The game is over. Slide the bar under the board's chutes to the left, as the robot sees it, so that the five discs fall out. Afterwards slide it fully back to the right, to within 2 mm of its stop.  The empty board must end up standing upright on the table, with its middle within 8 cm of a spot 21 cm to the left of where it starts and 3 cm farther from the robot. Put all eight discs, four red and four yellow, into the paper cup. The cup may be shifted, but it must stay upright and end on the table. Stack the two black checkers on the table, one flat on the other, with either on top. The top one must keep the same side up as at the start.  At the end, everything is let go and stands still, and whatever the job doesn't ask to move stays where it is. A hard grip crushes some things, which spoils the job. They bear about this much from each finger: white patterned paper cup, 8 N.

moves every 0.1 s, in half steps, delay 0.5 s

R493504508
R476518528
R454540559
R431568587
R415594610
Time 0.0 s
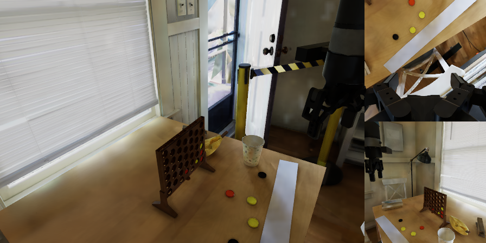C528 R572565349500600501593500538085

R405622623
R403648627
R407672624
R416690612
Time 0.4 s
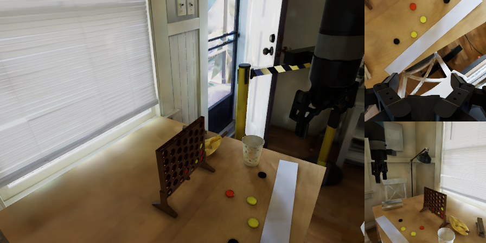C528 R567569356500600501593500538085

R430698597
R444696579
R458684560498500499500
R472660543
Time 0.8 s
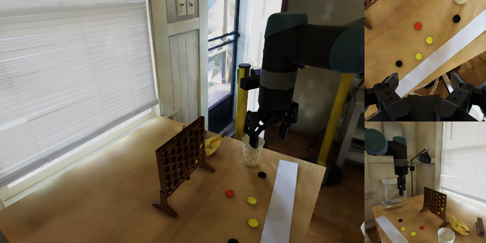C528 R550591378500600501593500538085

R485626529
R493580515
R498538506
R502512501
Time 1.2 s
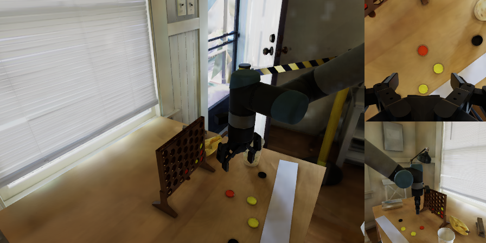C528 R537626395500600501593500538085

R503504499
R503504499
R503504499
R503504499
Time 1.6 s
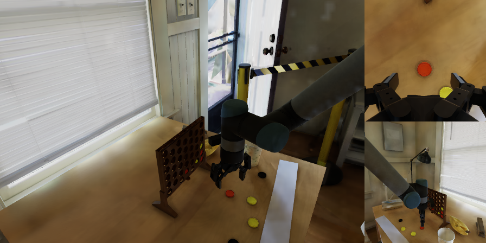C528 R534646400500600501592500538085

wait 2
R501510496498500499463
R501518496498500499463
R501524496498500499465
R501522496500500500480
R501520496500500500494
R501516496
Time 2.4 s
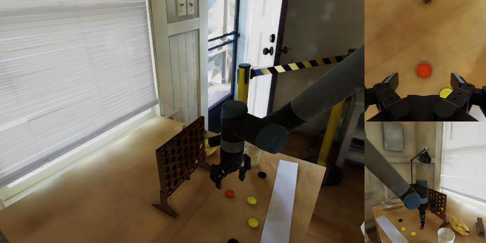C528 R534647400500600501593500538084

R501514498
R501514498
R501514498
R501512498
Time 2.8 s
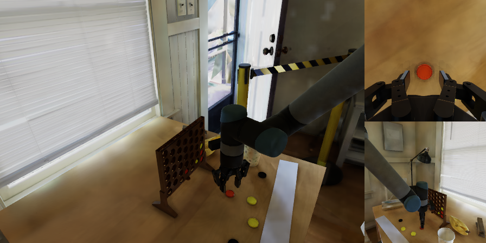C528 R534650400500600500593500538048

R501508498
R501508498
R501508496
R501510496
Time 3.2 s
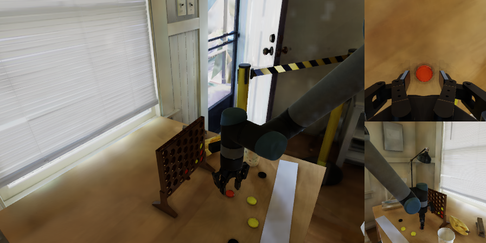C528 R534653400500600500593500538048

R501508498
R499504497
hold
hold
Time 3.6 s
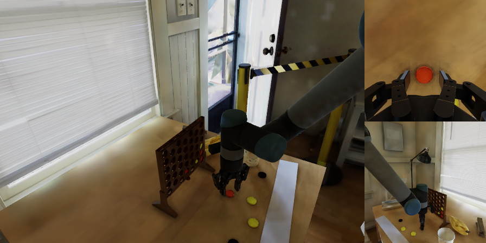C528 R534654400500600500593500538048

hold
hold
hold
R500500500500500500460
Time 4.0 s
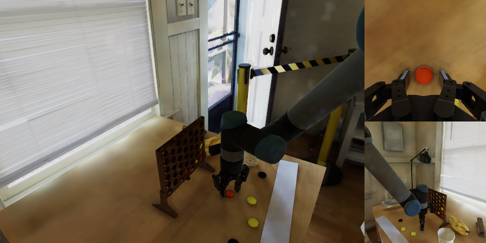C528 R534655399500600500593500538048

R500500500500500500460
R500498500500500500460
R500498500500500500468
R501486498500500500472
R500478500500500500472
R500478500500500500472
R499490502
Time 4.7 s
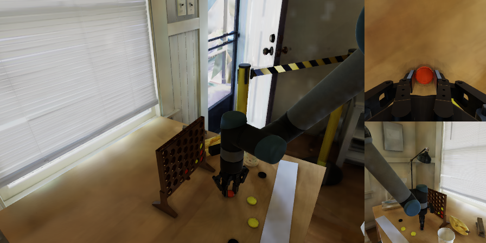C528 R534655399500600500593500538030

R499496502
R499496502
R499496502
R499496502
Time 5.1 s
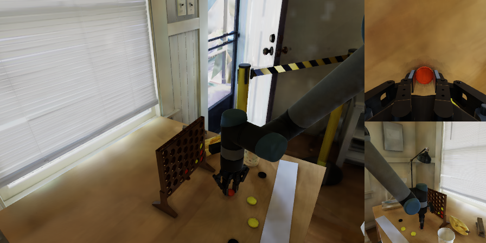C528 R534653399500600500593500538028

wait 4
R507482525
R530438585
R566378657
R608324702
R583374637
R598370621
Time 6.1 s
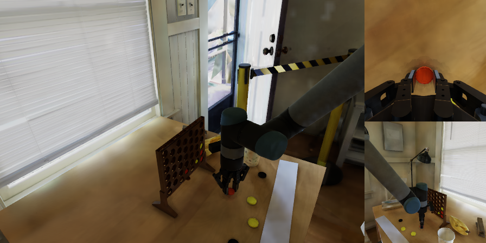C528 R534652399500600500593500538028

R602376601
R610368604
R555438547
R515484511
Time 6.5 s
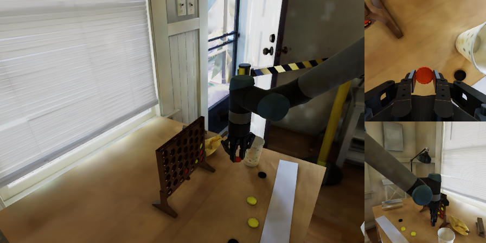C528 R546630425500600500593500538028

hold
hold
hold
hold
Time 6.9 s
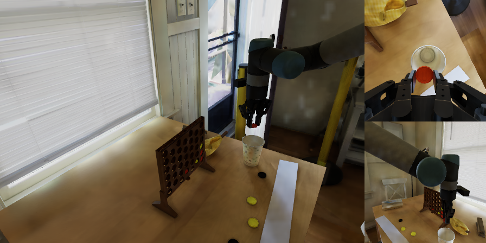C528 R563609443500600500593500538028

R500514500
R500526500
R500536500
R500538500
R501540498
R501540498
